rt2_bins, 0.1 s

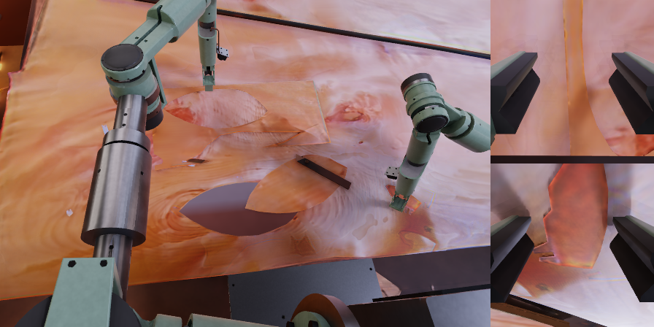R 273 -207 -2, -12 -32 -94, 75 -65 12, 51. L 670 287 35, -1 2 -100, -100 2 1, 48. Camera 38 296 755, 43 -11 -89, -11 -99 6

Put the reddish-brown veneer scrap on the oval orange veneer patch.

0 128 128 128 138 118 129 78 128 128 128 128 128 128 87
